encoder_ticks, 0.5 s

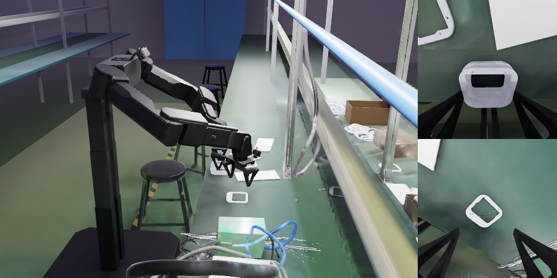R joints -70 36 89 -67 -75 13 73, 525 -243 85, 0 0 -100, 71 -70 0, 99. L joints 59 -11 -88 84 84 72 -67, 423 15 40, -2 -1 -100, -1 -100 1, 87. Camera 560 -1766 809, -10 93 -34, 99 10 0
1254,2460,3060,1288,1194,2193,2878,99,2721,1928,1049,2999,3000,2870,1288,87

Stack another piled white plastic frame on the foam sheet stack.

1256,2459,3059,1293,1188,2196,2879,100,2711,1927,1053,2996,2996,2868,1298,80
